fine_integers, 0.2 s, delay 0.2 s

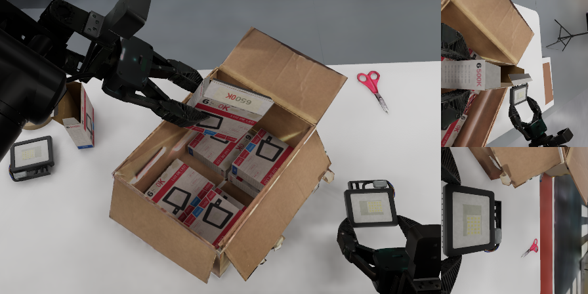R 386 -327 81, 86 -8 -51, -9 -100 0, 90. L 547 -41 261, -17 -78 -61, -97 22 -1, 37. Camera 156 -13 838, 48 -7 -88, -14 -99 0
38573,-32717,8059,26838,-1286,15376,8981,54693,-4089,26122,14483,-18209,7231,3712

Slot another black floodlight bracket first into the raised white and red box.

34954,-36664,11018,26019,2657,17879,7194,54695,-4103,26135,14486,-18204,7242,1994
